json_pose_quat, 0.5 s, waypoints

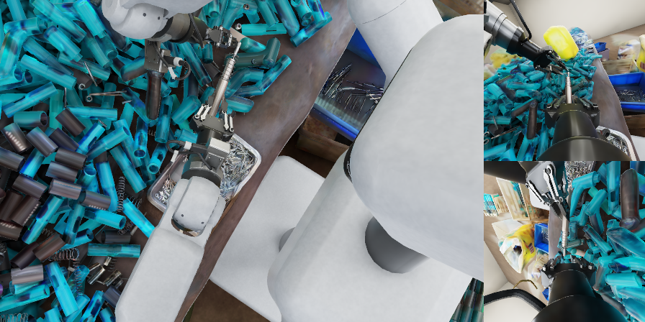R 405 -255 184, -32 -46 -83, 89 15 -42, 30. L 369 -149 148, 39 -79 -48, -92 -26 -30, 21. Camera 141 104 1095, 11 -16 -98, -84 -55 0
{"right": {"position": [0.405, -0.255, 0.184], "rotation": [0.014, 0.582, 0.760, -0.289], "gripper": 0.030}, "left": {"position": [0.369, -0.149, 0.148], "rotation": [0.189, 0.640, -0.576, 0.471], "gripper": 0.021}}

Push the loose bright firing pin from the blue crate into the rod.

{"right": {"position": [0.419, -0.256, 0.210], "rotation": [0.017, 0.583, 0.759, -0.289]}, "left": {"position": [0.342, -0.080, 0.121], "rotation": [0.242, 0.618, -0.610, 0.434], "gripper": 0.000}}
